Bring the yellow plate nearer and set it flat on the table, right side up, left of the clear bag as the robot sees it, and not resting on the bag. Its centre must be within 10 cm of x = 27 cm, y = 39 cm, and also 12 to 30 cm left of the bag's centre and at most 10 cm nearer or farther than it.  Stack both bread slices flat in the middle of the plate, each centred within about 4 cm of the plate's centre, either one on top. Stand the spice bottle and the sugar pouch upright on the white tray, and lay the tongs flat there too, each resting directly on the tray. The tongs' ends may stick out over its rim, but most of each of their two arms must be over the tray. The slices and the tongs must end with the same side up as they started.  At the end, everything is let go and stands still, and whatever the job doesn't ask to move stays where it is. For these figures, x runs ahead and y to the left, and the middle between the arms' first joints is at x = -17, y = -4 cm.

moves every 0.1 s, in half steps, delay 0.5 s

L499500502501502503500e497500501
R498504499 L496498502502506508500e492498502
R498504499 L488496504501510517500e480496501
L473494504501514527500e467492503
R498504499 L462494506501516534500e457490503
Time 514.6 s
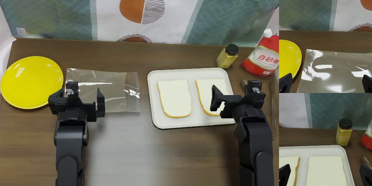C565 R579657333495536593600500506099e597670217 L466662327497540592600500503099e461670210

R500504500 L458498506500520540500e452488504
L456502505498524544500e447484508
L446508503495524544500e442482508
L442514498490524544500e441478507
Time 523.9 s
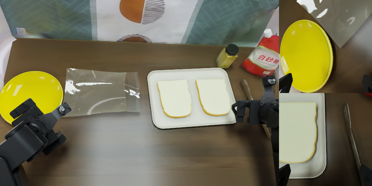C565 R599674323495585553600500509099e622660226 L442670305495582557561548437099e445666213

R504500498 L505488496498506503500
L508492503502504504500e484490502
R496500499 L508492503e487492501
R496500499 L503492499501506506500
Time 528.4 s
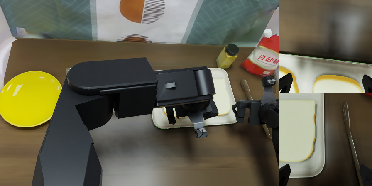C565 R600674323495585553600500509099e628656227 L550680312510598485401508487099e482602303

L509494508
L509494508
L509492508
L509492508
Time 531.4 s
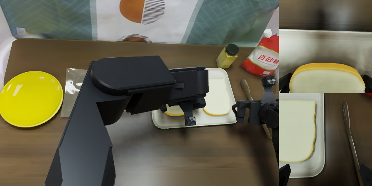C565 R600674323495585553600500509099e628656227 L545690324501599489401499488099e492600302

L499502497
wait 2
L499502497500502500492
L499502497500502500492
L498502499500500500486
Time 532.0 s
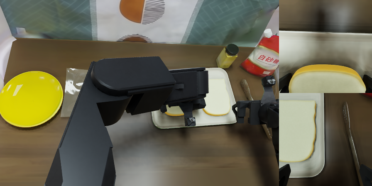C565 R600674323495585553600500509099e628656227 L545691324501599489401499488099e492600302

L498502499500500500489
L499502497500500500492
L498502499500500500492
L498488499
L498476499
L498460496499494497490
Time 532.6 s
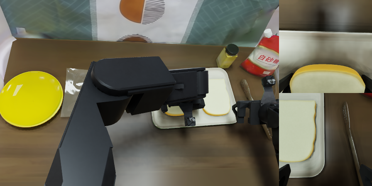C565 R600674323495585553600500509099e628656227 L545691324501599489401499488094e492600302

L495450497499486497490
L492438497501474496490
L494432494502468494490
L498434484499468490490
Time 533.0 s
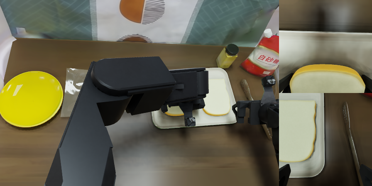C565 R600674323495585553600500509099e628656227 L545691323500599489401498488094e491600302

L498444475497468491490
L502442475498466489490
L480434516510464499490
L469432515504458498490e450402518
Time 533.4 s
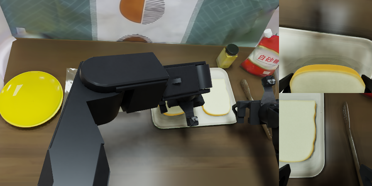C565 R600674323495585553600500509099e628656227 L541681322499600491404496471094e485601303

L449444524509460508490e455380518
L451440506510472511490
L477442485503474502490
L486466481502488501490
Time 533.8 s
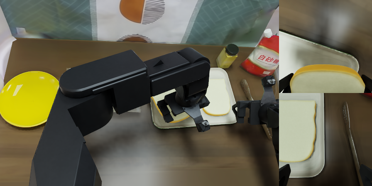C565 R600674323495585553600500509099e628656227 L544671312508599486413500451094e475601303

L488482497
L495488504
L497488505
L498488503
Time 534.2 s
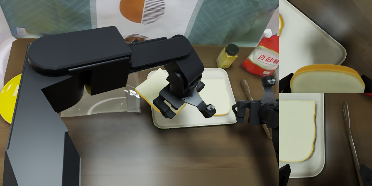C565 R600674323495585553600500509099e628656227 L538661314508599490432498427094e467587304

L498488506
L497490505
L498494503
hold
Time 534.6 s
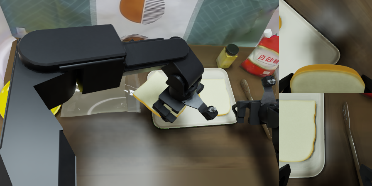C565 R600674323495585553600500509099e628656227 L536660313507599490432498427094e466585304

hold
hold
L505498503e498502499
L508496513503494495490e494510498
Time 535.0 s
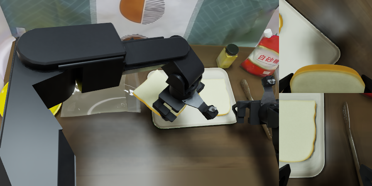C565 R600674323495585553600500509099e628656227 L536659313507599491432499427094e465584304

L518492524506486487490e485522497
L520488539506478483490e476536494
L515488546506472480490e468552491
L513486561508464477490e464560486
L500480577508454474490e457566482
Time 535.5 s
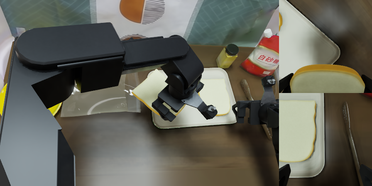C565 R600674323495585553600500509099e628656227 L536658314508599493432500426094e464585304

L479482591506446476490e452572476
L454486599505438474490e449578469
L429492602502432475490e446580462
L398500601498428477490e446582455
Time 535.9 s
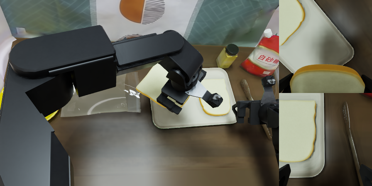C565 R600674323495585553600500509099e628656227 L541654323521598503447514417094e459592302

L370512597494424480490e448584447
L344526585490420482490e450582441
L323540566487418484490e452578435
L306552545483420486490e452574431
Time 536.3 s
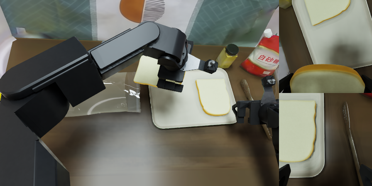C565 R600674323495585553600500509099e628656227 L534649342533592521488526404094e450606297

L297562522482420488490e457568427
L292570500479422489490e460562426
L298574476478428490490e464556427
L308572461477430492490e469548430
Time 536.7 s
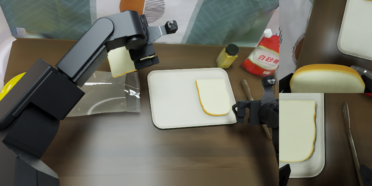C565 R600674323495585553600500509099e628656227 L505650360527589536543522412094e439621286

L327570447478438493490e474542433
L346564440480446494490e477534440
L370560436481452492490e481528445
L395550441484460495490e486522455
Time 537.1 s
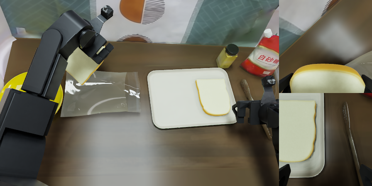C565 R600674323495585553600500509099e628656227 L464660362513592537584510446094e431633272

L424540452488472497490e491516466
L456530469491484499490e494510480
L479522481494492498490e499506490
L490518489496496499490
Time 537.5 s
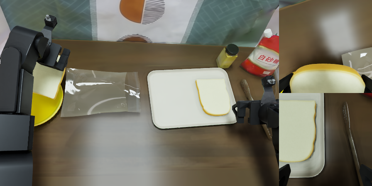C565 R600674323495585553600500509099e628656227 L433670352504596528598501482094e426639261

L492518490496496499490
L497518491
L497520491
L497518491
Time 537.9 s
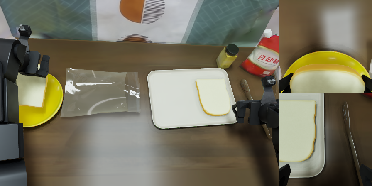C565 R600674323495585553600500509099e628656227 L424673347502597525600500494094e425641256

L498516492
L501508496
L501504498
hold
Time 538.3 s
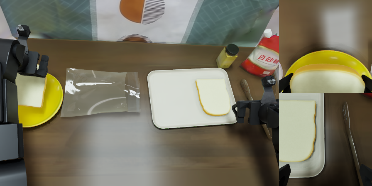C565 R600674323495585553600500509099e628656227 L423673346501597525600500494094e425642256

hold
L501514498
L502524497497500498490
L505532492
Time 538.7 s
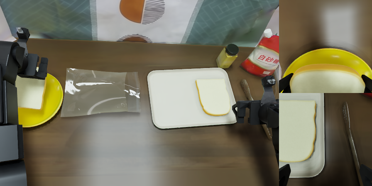C565 R600674323495585553600500509099e628656227 L422675345501597523600500495094e425642255

Re518486505 L510532495496500499490e489492498
Re524482506 L513534494e487490498
L507534493493506503490
R496498499 L495518492494502501514
R494498501 L498506496497500501507
R494500501 L502498501500502500506
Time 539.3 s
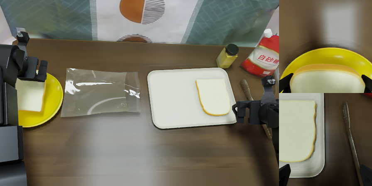C565 R600674323495585553600501507099e629656227 L423680345502598522600498498094e424642255

R496502499
hold
hold
R481502500 L502474501514500500500
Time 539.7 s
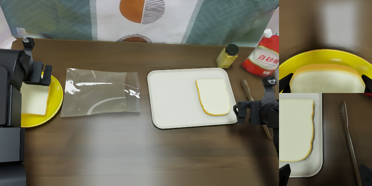C565 R601674322496585552600499509099e631654227 L423684344501598519600499497099e424642255

R461506501 L503452502529500500500
R446506503e484508521 L512430496540502500500e472510441
R443502506e485506526 L518414498544502498500e472506441
R471494507 L509436497527504506500
